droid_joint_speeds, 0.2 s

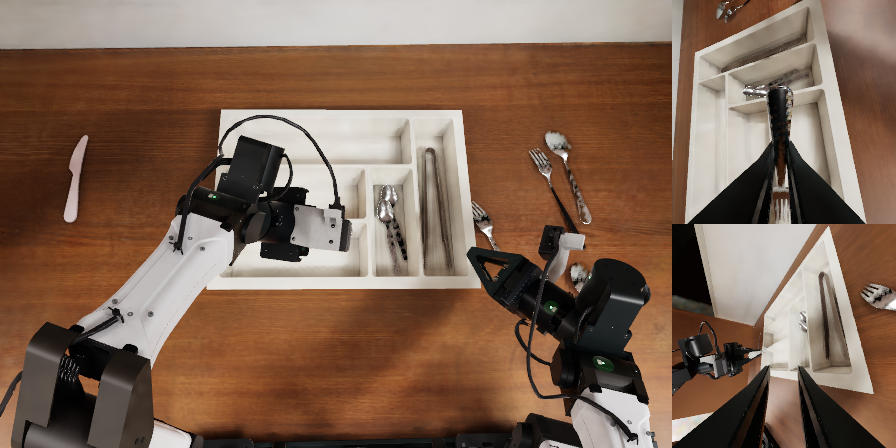R joints -14 49 17 -2 -50 41, 266 -180 151, 70 61 -36, -1 -50 -86, 29. L joints -21 92 63 -34 26 76, 326 49 117, 20 -56 -81, -94 12 -32, 13. Camera 30 35 886, 37 -2 -93, -2 -100 1

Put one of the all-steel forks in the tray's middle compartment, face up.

[-0.68, -0.05, 0.52, -1.63, 0.63, -1.54, 0.68, -0.18, 1.00, 1.52, -1.53, -0.76, -0.37, 1.00]
